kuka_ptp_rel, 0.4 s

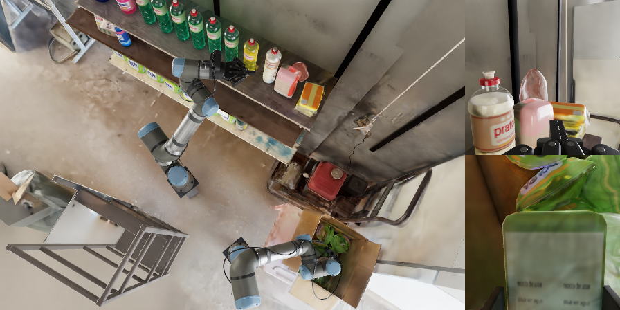R joints -117 -88 -118 -69 95 -34, 322 -597 141, -1 10 -100, 10 -99 -10, 88. L joints 89 -87 40 -126 -130 4, 502 257 954, 74 -67 -6, -67 -74 0, 0. Camera 22 -206 2099, 17 20 -96, 78 -63 0

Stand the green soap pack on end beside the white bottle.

R: PTP_REL {A1 2.39, A2 1.39, A3 -3.10, A4 3.76, A5 -3.47, A6 2.46}
